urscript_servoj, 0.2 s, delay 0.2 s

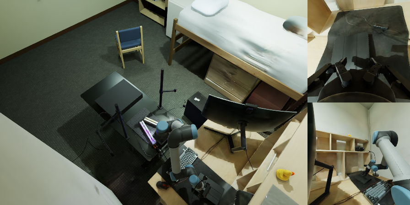R joints -213 -54 110 -167 -62 -31, 677 -144 64, 53 20 -82, 11 -98 -17, 78. Camera 489 -639 1871, -38 40 -83, 73 69 0
servoj([-3.7182, -0.9491, 1.9124, -2.9177, -1.0896, -0.5375])
rq_move(21)

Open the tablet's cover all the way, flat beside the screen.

servoj([-3.7268, -0.9704, 1.9194, -2.8957, -1.0843, -0.5420])
